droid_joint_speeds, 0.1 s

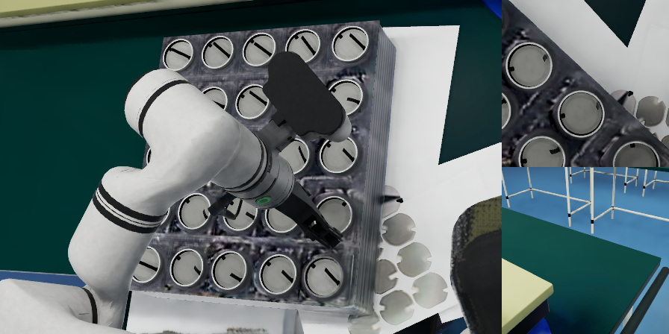R joints 12 116 -44 -115 -132 -92 147, 430 -317 200, 79 23 -58, 28 -96 1, 62. L joints -42 -77 108 107 108 107 -168, 279 238 118, 0 1 -100, -93 -38 0, 57. Camera -5 1 936, 39 32 -87, -20 -89 -42

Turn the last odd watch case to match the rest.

[0.00, 0.00, 0.00, 0.00, 0.00, 0.00, 0.00, 0.00, 0.03, -0.09, 0.08, -0.09, 0.11, -0.13, 0.16, 0.08]
